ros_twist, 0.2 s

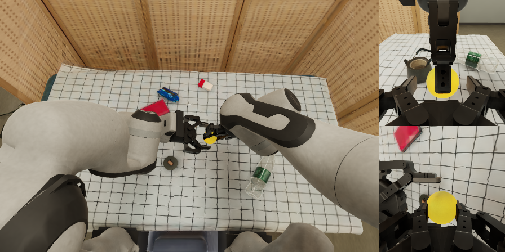R 396 -98 147, -3 53 -85, 3 -85 -53, 38. L 398 -83 145, 4 -91 -40, -100 -4 0, 78. Camera 140 -12 874, 38 0 -93, 3 -100 1

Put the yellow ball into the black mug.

right_twist: {linear: {x: 0.003, y: -0.003, z: 0.002}, angular: {x: 0.00, y: 0.00, z: 0.00}}
right_gripper: {position: 0.000}
left_twist: {linear: {x: -0.003, y: 0.061, z: 0.030}, angular: {x: 0.00, y: 0.00, z: 0.00}}
left_gripper: {position: 0.078}
